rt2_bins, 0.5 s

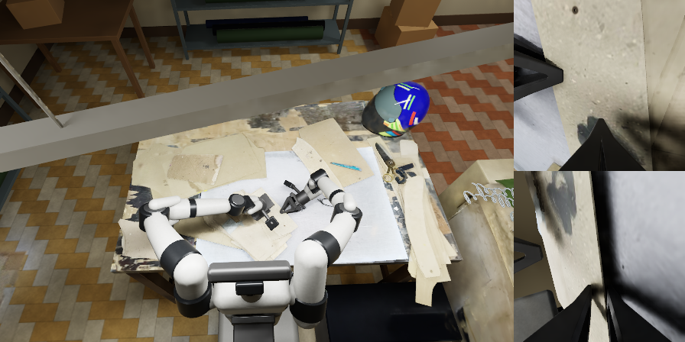R 388 -136 14, -35 81 -48, 21 -43 -88, 13. L 375 -62 55, 18 -31 -93, -47 80 -36, 0. Camera -160 -24 1204, 54 0 -84, -4 -100 -2

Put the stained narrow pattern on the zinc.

0 129 128 129 130 129 128 255 124 135 132 128 128 128 255
